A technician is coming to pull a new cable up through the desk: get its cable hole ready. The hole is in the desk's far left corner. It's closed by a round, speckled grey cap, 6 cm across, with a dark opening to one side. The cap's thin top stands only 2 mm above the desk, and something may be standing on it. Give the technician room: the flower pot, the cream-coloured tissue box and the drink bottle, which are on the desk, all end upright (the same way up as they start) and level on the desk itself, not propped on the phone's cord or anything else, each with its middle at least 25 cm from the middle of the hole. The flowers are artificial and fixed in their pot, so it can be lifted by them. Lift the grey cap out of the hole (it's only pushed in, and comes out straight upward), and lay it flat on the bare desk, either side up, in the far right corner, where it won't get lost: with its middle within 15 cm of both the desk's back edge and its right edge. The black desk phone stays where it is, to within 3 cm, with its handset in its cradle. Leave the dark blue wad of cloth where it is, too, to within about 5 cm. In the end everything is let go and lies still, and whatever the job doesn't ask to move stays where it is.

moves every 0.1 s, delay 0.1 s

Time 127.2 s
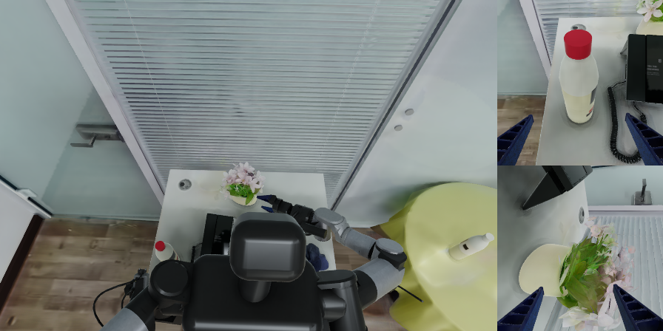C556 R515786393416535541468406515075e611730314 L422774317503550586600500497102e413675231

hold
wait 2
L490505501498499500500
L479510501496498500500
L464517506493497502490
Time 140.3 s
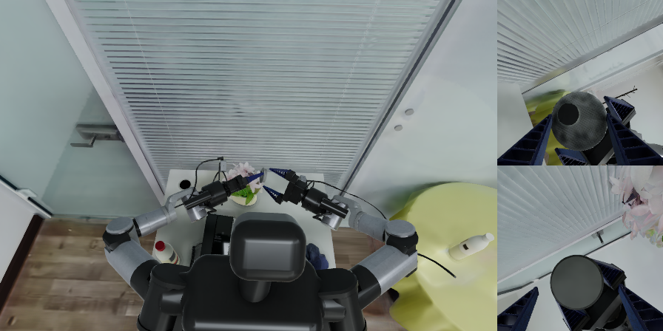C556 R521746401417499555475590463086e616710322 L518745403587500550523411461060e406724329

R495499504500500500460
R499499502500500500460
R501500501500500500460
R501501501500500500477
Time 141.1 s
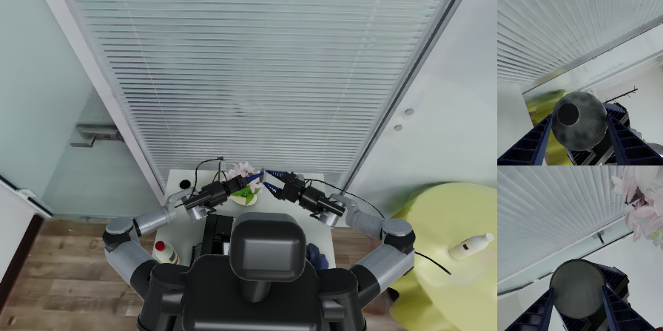C556 R519746403417499555474589463051e615711323 L517745403586500550523411461060e406724329

hold
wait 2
L500500500500500500524
L500500500500500500524
L500500500500500500517
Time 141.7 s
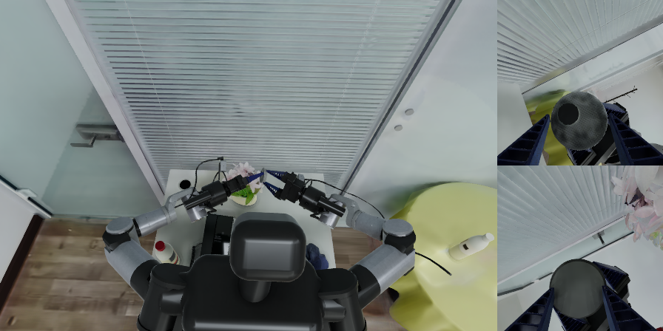C556 R519746403417499556474589463051e615711323 L518745403587500550523411461073e406724329

hold
hold
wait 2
L491500494
L481500488
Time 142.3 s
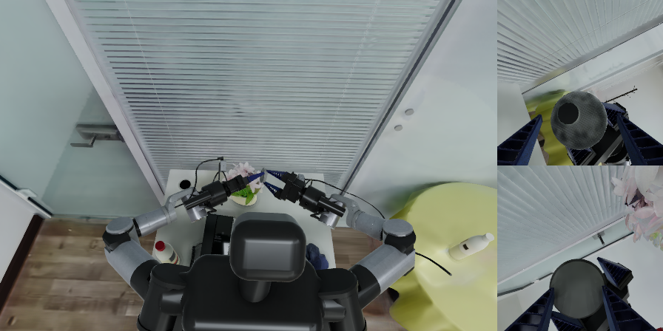C556 R519746403417499556474589464051e615711323 L516744402587500550523411461082e404723327

R503504502503501496490 L470501481
R507509504506502492490 L464500476
R514515506510504486490 L470501480
R518519508512505483490 L479501485
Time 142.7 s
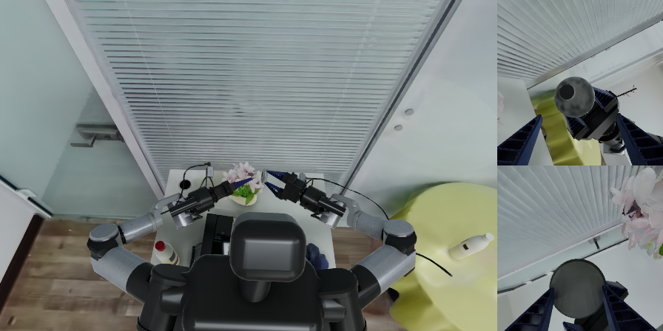C556 R521748404418503558482594470051e616711322 L504744396586500550523411461082e397719321

R522523509514506479490 L490500492
R524527510516508476490 L497501497
R526528511516508475490
R526529511514508474490
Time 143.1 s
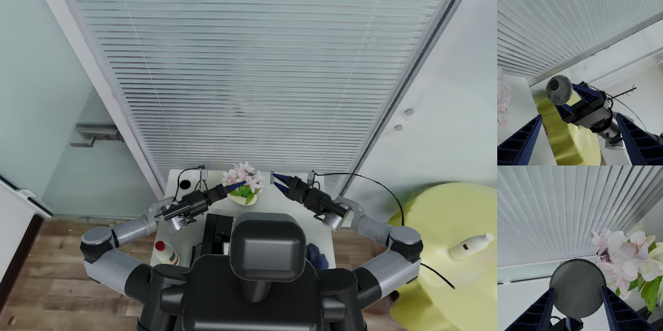C556 R531759408428516567514599492051e618713316 L500745393586500550523411461082e394716318

R527529512512507473490
R527529511510507473490
R529530513508507472490
R530531513506507472490
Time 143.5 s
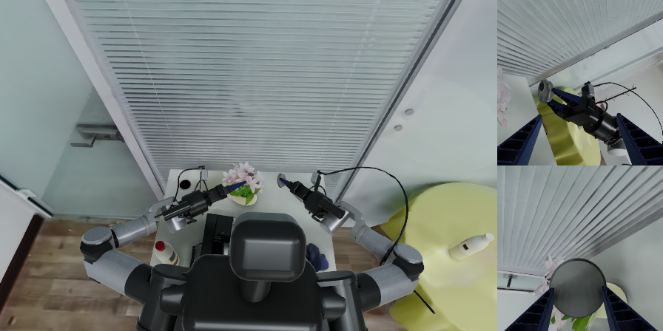C556 R542773413445531578555584505051e618725308 L500745393587500550523411461082e394716318

R532531515503506470490
R531532514499505470490
R531532515495503470490
R531534515491501471490
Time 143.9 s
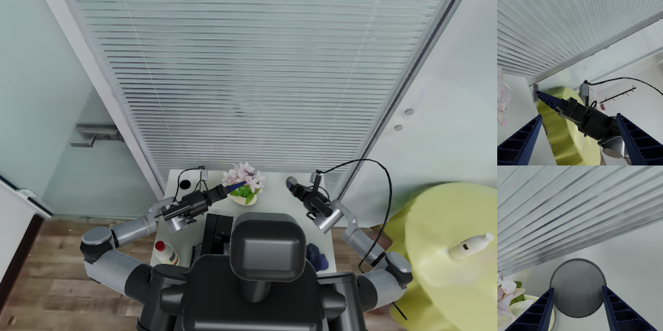C556 R556787418470551581586551500051e612734308 L500745393587500550523411461082e394716318

R531534515488498473490
R531534514485497474490
R528528513485498479490
R522523511487498484490
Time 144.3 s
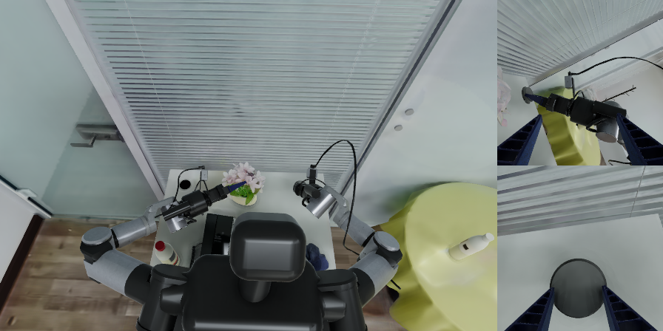C556 R568802422491574567599514497051e606730322 L500745393587500550523411461082e394716318

R517523509491499489490
R512525506495500494490
R508523502497500497490
R505518501
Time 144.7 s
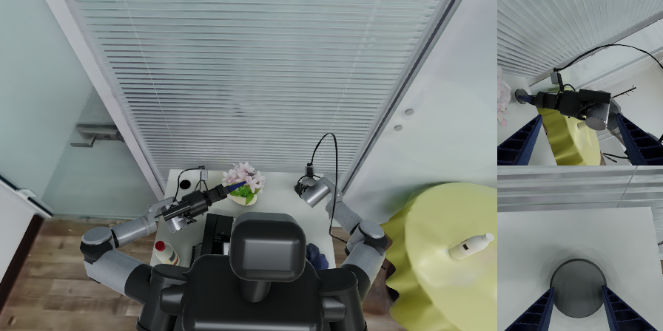C556 R574812425500582557600501499051e597729330 L500745393587500550523411461082e394716318

R502512501
R502510501
R502506500
R502502500
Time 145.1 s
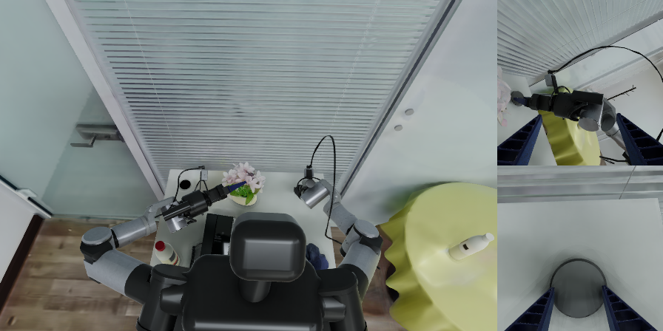C556 R574817425501582557600500498051e594731331 L500745393587500550523411461082e394716318

R502502499500500499530
R502502499500500499530
R501501499500500500522
R500500500500500500505
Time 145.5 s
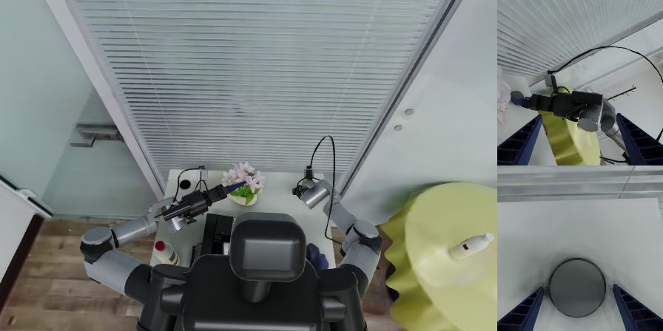C556 R575817425501582557600500499077e594731331 L500745393587500550523411461082e394716318

hold
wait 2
R501491494
R500481488
R499469482
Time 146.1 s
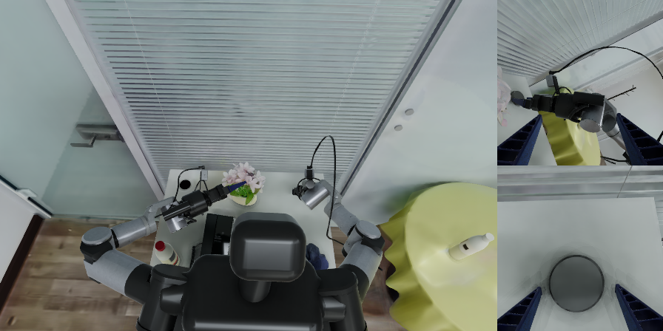C556 R575815424502582557600499498079e597730329 L500745393587500550523411461082e394716318

R497461479
R497465483
R496474487
R498488493
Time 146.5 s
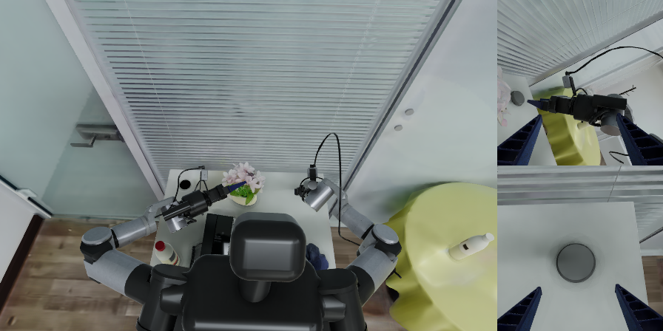C556 R575801416502582557600499498079e606725325 L500745393587500550523411461082e394716318

R499497498
hold
hold
hold
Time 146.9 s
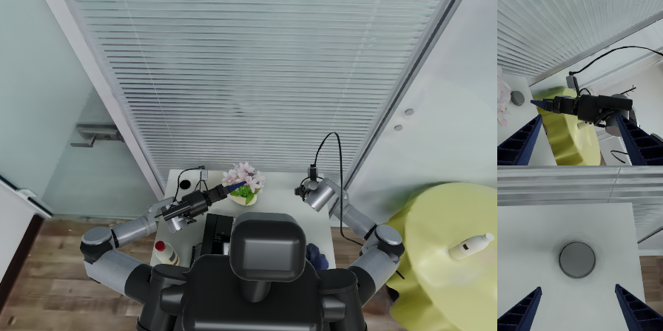C556 R574799415501582557600499499079e607724324 L500745393587500550523411461082e394716318

hold
hold
hold
hold
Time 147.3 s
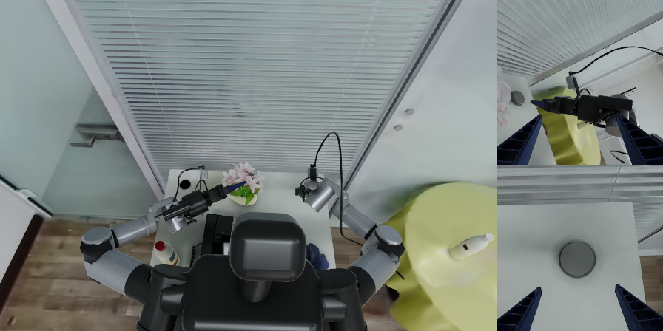C556 R574799415501582557600499499079e607724324 L500745393587500550523411461082e394716318

hold
hold
hold
hold
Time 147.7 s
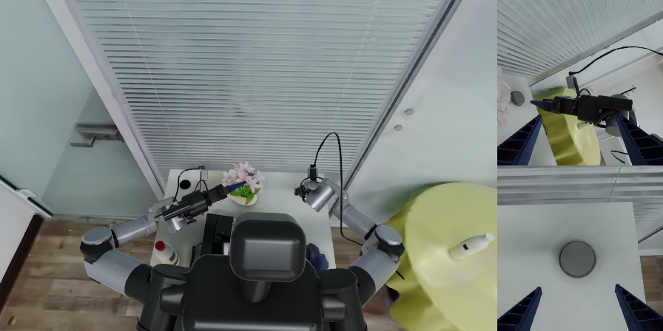C556 R574799415501582557600499499079e607724324 L500745393587500550523411461082e394716318

hold
hold
hold
hold
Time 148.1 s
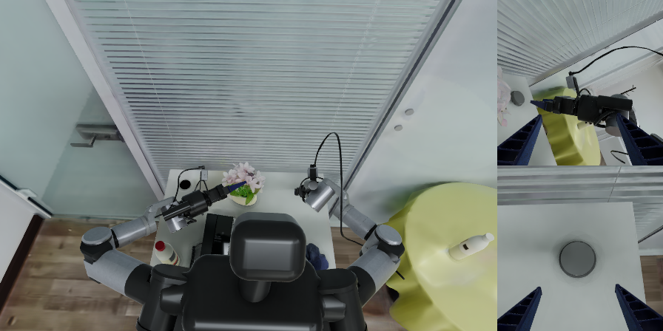C556 R574799415501582557600499499079e607724324 L500745393587500550523411461082e394716318

done
